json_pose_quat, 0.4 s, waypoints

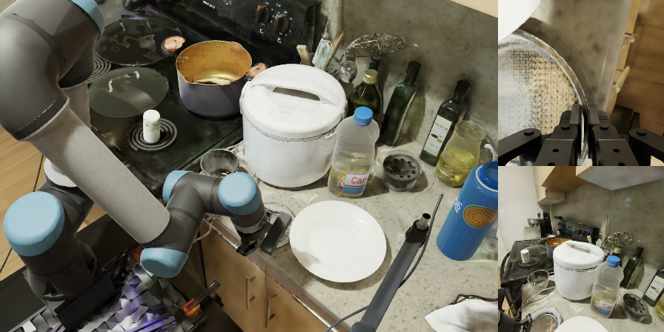R 365 -284 -20, 28 5 -96, -95 -17 -28, 4. Camera -101 -677 925, 49 45 -74, 68 -74 0
{"arm": {"position": [0.365, -0.284, -0.020], "rotation": [0.109, -0.758, 0.636, -0.091], "gripper": 0.004}}

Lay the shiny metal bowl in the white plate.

{"arm": {"position": [0.352, -0.260, -0.014], "rotation": [0.110, -0.758, 0.636, -0.091], "gripper": 0.000}}
